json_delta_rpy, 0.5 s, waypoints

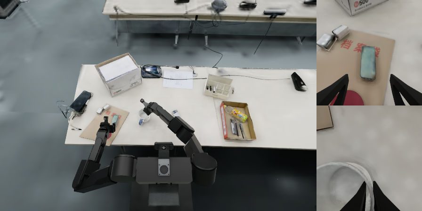R 547 133 72, 31 40 -86, 79 -61 0, 10. L 399 407 126, 78 -7 -62, -9 -100 0, 64. Camera -127 28 1358, 49 0 -87, 0 -100 0

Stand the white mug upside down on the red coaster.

{"right": {"position": {"x": -2.4, "y": 2.0, "z": 55.9}, "rotation": {"roll": -0.4, "pitch": 0.5, "yaw": 0.0}, "grip": 0.00}, "left": {"position": {"x": 0.0, "y": 0.3, "z": -0.1}, "grip": 0.65}}
